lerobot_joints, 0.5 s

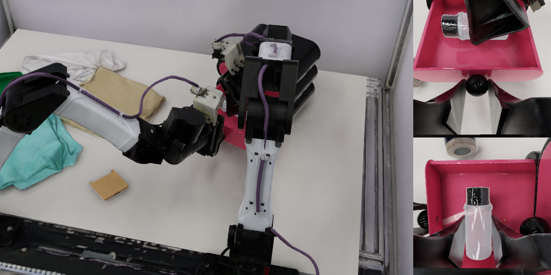R joints 3 106 81 -44 -39 -57, 397 -197 121, 24 66 -71, 93 -36 -2, 35. L joints -68 126 80 24 -45 -15, 318 -170 99, 90 -34 -28, -35 -94 -1, 30. Camera -659 -363 1048, 70 15 -70, 21 -98 0
{"right_j1.pos": 2.8, "right_j2.pos": 105.6, "right_j3.pos": 81.0, "right_j4.pos": -43.7, "right_j5.pos": -39.4, "right_j6.pos": -57.0, "right_grip.pos": 42, "left_j1.pos": -67.6, "left_j2.pos": 126.3, "left_j3.pos": 79.8, "left_j4.pos": 24.2, "left_j5.pos": -45.3, "left_j6.pos": -15.1, "left_grip.pos": 36}

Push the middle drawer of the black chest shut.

{"right_j1.pos": 3.2, "right_j2.pos": 106.1, "right_j3.pos": 76.9, "right_j4.pos": -39.0, "right_j5.pos": -39.1, "right_j6.pos": -56.8, "right_grip.pos": 59, "left_j1.pos": -67.4, "left_j2.pos": 126.2, "left_j3.pos": 80.0, "left_j4.pos": 24.0, "left_j5.pos": -45.5, "left_j6.pos": -15.1, "left_grip.pos": 17}
